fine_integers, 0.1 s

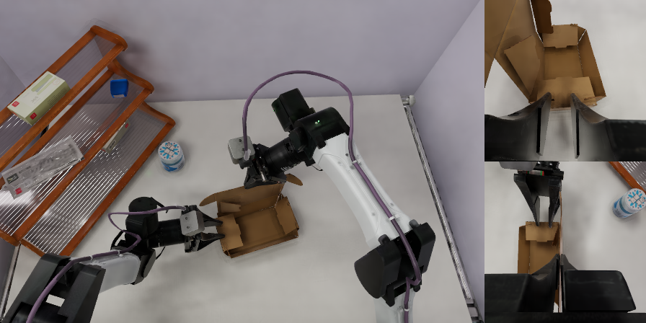R 378 -21 196, -18 78 -60, 96 26 5, 4. L 316 48 71, 17 -97 -17, -99 -17 -2, 30. Camera 58 13 918, 46 -3 -89, -4 -100 1
37830,-2111,19587,-13886,-18704,-7502,434,31607,4849,7081,14661,-12518,12516,2954

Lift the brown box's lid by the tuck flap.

39663,-1649,19498,-13617,-19226,-8325,2478,32033,4342,6905,15013,-12428,12505,3006
